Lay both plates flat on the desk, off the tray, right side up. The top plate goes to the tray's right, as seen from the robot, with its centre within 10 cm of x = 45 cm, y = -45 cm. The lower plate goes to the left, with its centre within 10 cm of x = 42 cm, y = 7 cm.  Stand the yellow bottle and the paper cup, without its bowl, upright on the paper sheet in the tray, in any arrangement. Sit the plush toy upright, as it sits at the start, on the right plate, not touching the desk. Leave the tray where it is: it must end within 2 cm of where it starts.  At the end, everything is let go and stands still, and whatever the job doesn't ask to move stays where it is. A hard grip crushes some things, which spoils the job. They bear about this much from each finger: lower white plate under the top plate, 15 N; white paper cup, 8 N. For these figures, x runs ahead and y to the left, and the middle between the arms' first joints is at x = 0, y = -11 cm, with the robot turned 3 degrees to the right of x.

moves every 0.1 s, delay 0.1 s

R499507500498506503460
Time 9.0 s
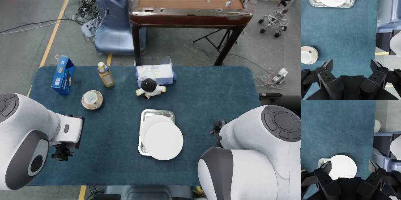C567 R555652267501600501498501400085e549567149 L428652273499600499496499400085e424567155

R498514501495512507460
R498520502493515509460
R498518504494516509460
R497516503495515509461
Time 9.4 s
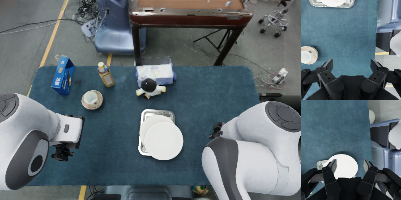C567 R554659268490599494477491403053e549564156 L428652273499600499496499400085e424567155

R497517502494515509470
R498519503494515509479
R497519504494515509489
R497517503494516509500
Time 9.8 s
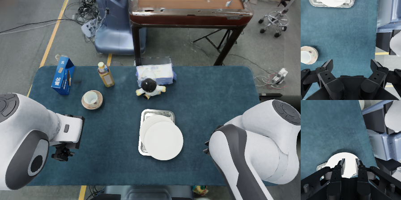C567 R553667268474596489457478412023e550562165 L428652273499600499496499400085e424567155

R498517502494516509500
R498518503494515508500
R497519503494515508500
R497518503494515509500
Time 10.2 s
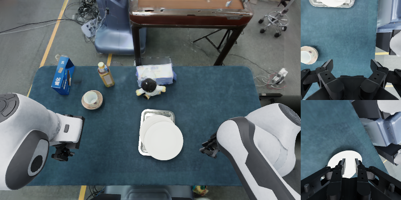C567 R551674269460591487442464427023e552560174 L428652273499600499496499400085e424567155

R498518503495516509500
R498518503495516509500
R497519503495515509500
R497519503494515509500
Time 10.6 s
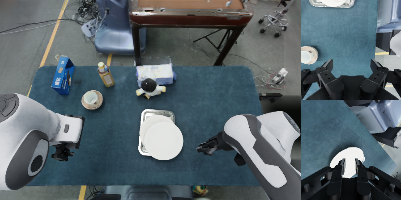C567 R550682269445583491432450446023e554559182 L428652273499600499496499400085e424567155

R498518503494516509500
R497518503494515509500
R497518503495515508500
R498519503494516508500
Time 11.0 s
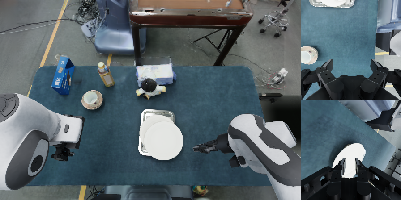C567 R549689270434575498429437468023e556560192 L428652273499600499496499400085e424567155

R498519503494516509500
R498518503495515509500
R498518504495515509500
R498518503495516509500
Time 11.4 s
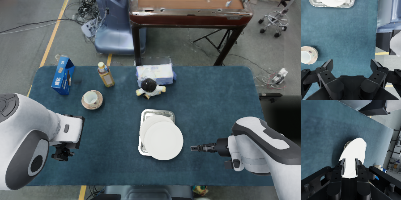C567 R548697271425566508433426492023e559562201 L428652273499600499496499400085e424567155

R498518502495515509500
R499511501497508505500
R499508503497507504500
R499508504497509505500
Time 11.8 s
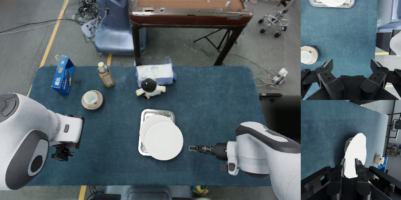C567 R547702272422560517440420508023e561564209 L428652273499600499496499400085e424567155

R498512501497509506500
R499509500498506503500
R500504503499505502500
R499504502499505503500
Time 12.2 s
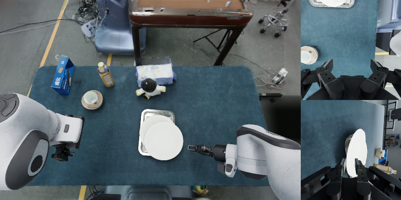C567 R547706273421556523446417516023e562566214 L428652273499600499496499400085e424567155

R499508500498506504500
R500509501498506504500
R500507502498505503500
R499503502499503501500
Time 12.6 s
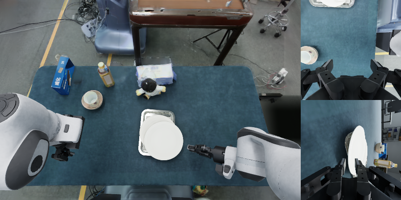C567 R547708272420553527451416523023e563567216 L428652273499600499496499400085e424567155

hold
hold
hold
hold
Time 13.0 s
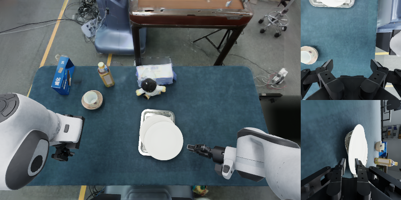C567 R546709273420553528452416524023e563568218 L428652273499600499496499400085e424567155

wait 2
R492507502
R484515505
R481517506
R486514506
R491508507
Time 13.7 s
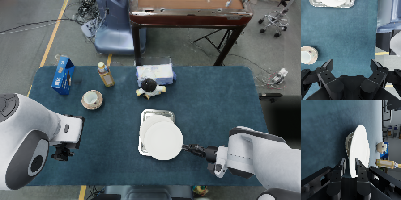C567 R540714274420553528452416525023e561570223 L428652273499600499496499400085e424567155

R489509505
R492507503500499501477
R498503502500499500477
R503500502501500500481
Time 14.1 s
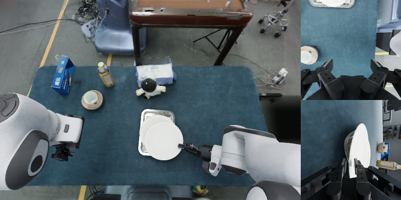C567 R536716276420553528452416524009e560571225 L428652273499600499496499400085e424567155

R502500500500500500490
R502501499500500500493
R502502499500500500493
R502502499500500500493
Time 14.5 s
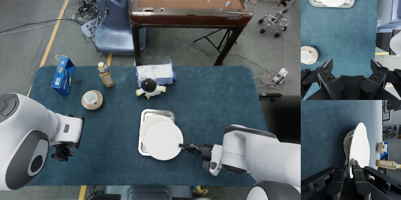C567 R537716276420553528453415524007e561571225 L428652273499600499496499400085e424567155

R501501499
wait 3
R502491500501500501493
R502481499503500503493
R503471499504500504493
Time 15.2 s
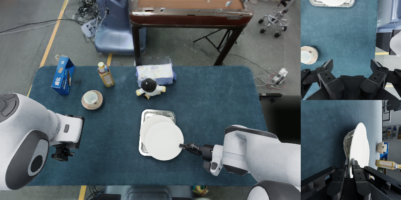C567 R537713276419551529454414522005e561570223 L428652273499600499496499400085e424567155

R503469498504501504494
R502470498504500504500
R500470498504500505500
R501471499504500505500
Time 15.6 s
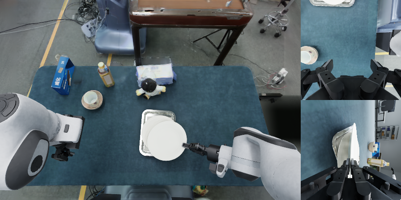C567 R539702275417545532458411518003e561566213 L428652273499600499496499400085e424567155

R501472499504501504497
R499482499502500503497
R498492499
R497498501
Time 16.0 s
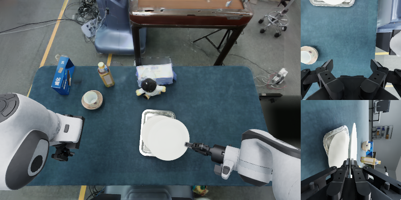C567 R540695275415542533461409515003e561563207 L428652273499600499496499400085e424567155

R498497502
R498497502
R499498501
hold
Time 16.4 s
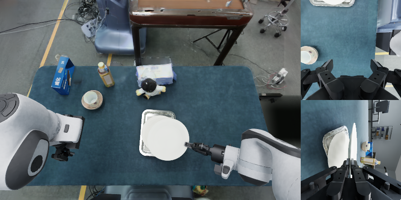C567 R539695275415541533462409515003e562564208 L428652273499600499496499400085e424567155

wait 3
R511501505
R522502509500498500497
R531503513500496501497
R531504513500496501497
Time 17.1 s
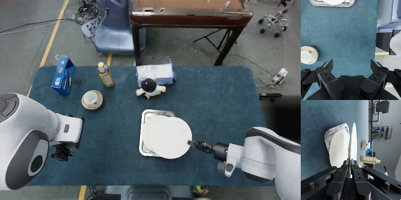C567 R546695278414541532462409513003e564565211 L428652273499600499496499400085e424567155

R530504512500496501497
R529503511499496500497
R531503512499496501497
R531503512500496501497
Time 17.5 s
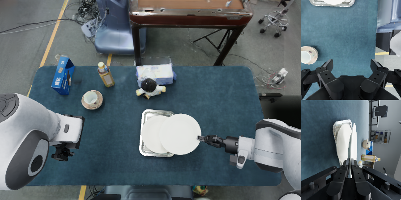C567 R559696284413541527461409512003e569570220 L428652273499600499496499400085e424567155

R530504511500496501497
R531504511500496500497
R530503512499496500497
R530503512499496501497
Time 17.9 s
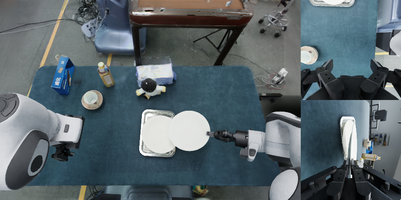C567 R571698290411540523461408510003e574576227 L428652273499600499496499400085e424567155

R530504511500496501497
R531504511500496501497
R531505511499496500497
R530506511499496500497
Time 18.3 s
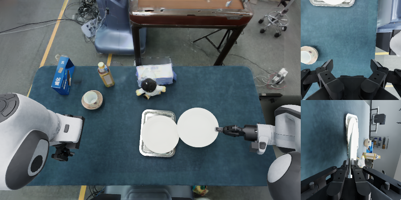C567 R583699295410539519461408508003e580584234 L428652273499600499496499400085e424567155

R525515509499496499497
R521523507499497498497
R513529504499498497497
R507528502499499497497
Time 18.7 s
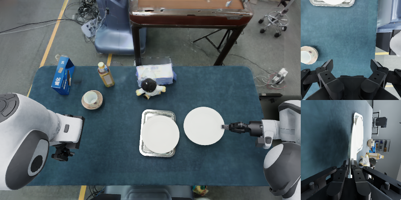C567 R591706298410541516459409507003e584591239 L428652273499600499496499400085e424567155

R503517500
R504512500500500497517
R506512500500500495517
R504510499499500497514
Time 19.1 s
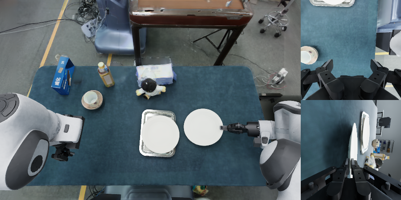C567 R593713299413546515454411507014e586595241 L428652273499600499496499400085e424567155

R502510497499499498506
R504510498499500497500
R505511498499500496500
R502506498
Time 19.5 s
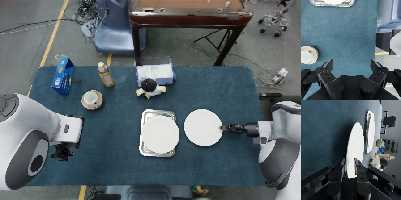C567 R594717299414549515451413508020e585595242 L428652273499600499496499400085e424567155

R502507498
R504508498500499498500
R505510498500499497500
R504508499499499497500
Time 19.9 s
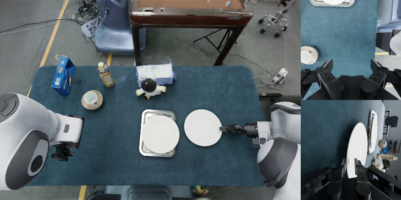C567 R595719298415551515449414508020e585596243 L428652273499600499496499400085e424567155

R502506499
R502504499
R502502498
R502501499
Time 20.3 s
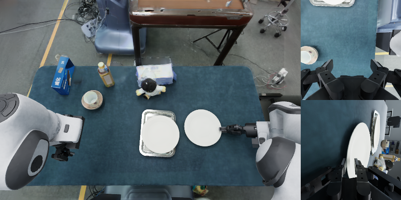C567 R595721298416553514448415508020e585597243 L428652273499600499496499400085e424567155

R501501499
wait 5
R510500498 L506506502497495498460
R520499496 L511512505495491496460
R526496495 L515517508493489494460
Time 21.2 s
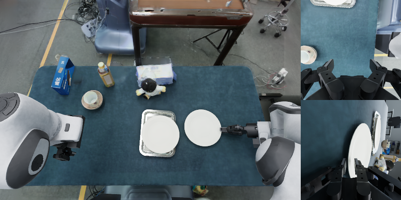C567 R599721298416553514447415509020e586597243 L430655273502600495503495400072e424566158

R525493495 L516516509494488494460
R514483498503493496500 L516515508494488494460
R506474499506487492500 L516516508494488494466
R496469501507485491485 L516516508493489494475
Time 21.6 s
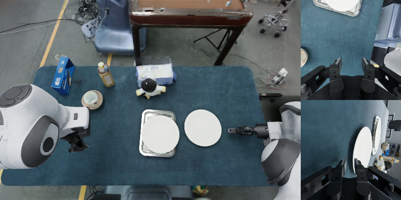C567 R606714296418557508443418499020e587596241 L436662276513598487520485403037e425562170

R492473498507485491485 L516516508493489494484
R484487495506485492489 L516515509494488494493
R477493497507486491500 L516516509494488494500
R469498498507486491500 L515517508494488494500
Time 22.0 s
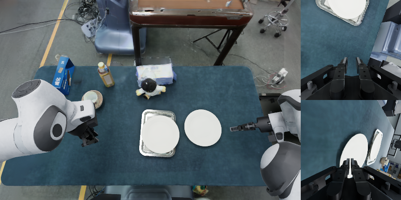C567 R601706296425566497436426477005e579587238 L443669279524595481535473410020e425560181

R467499497507486491500 L516516508494488494500
R467500496507485491500 L516516508494488494500
R468501497507486491495 L516516508493488494500
R467500497507486491514 L515516509493488494500
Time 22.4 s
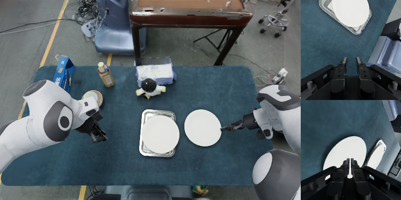C567 R587706295436576488435438455003e570579233 L449676281536590477548461421020e425559191

R467500497507486492500 L516516509494488494500
R468500497507486492500 L516516509494488494500
R468501497507486491492 L516516508494489494500
R468500497508485491486 L515516509494489494500
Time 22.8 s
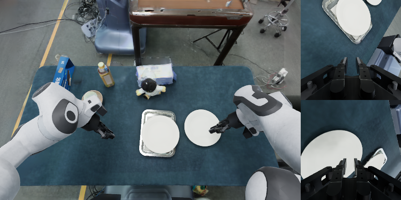C567 R573706294448584484441451436016e561573227 L456683284548584476556449435020e426560201

R467500497508485491489 L516516509494488494500
R468500497507486491500 L516517509494488494500
R469500497507486491500 L516517509494488494500
R468500497507486491500 L515516509494488494500
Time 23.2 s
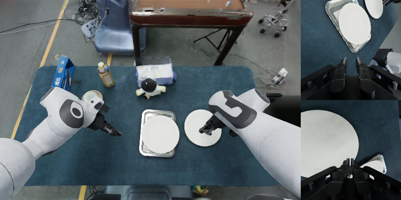C567 R559706294463591483453466419005e555568220 L462689287560577478562438451020e427562211

R469500497508486491500 L516516508494488494500
R469500497507486491495 L516517509494488494500
R468499498507486491514 L516517509494488494500
R469501499507485491500 L516517509494488494500
